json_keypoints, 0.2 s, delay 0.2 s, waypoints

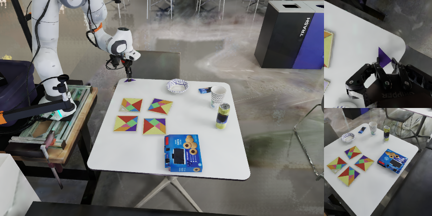R 319 333 40, 0 0 -100, -37 93 0, 41. Camera 650 -979 920, -6 76 -65, 100 8 0
{"arm": {"points": [319.0, 333.0, 159.8, 329.9, 304.7, 39.8, 307.6, 361.4, 39.8]}}

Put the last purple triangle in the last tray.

{"arm": {"points": [319.0, 331.2, 161.8, 329.6, 304.2, 41.8, 308.2, 357.9, 41.8]}}
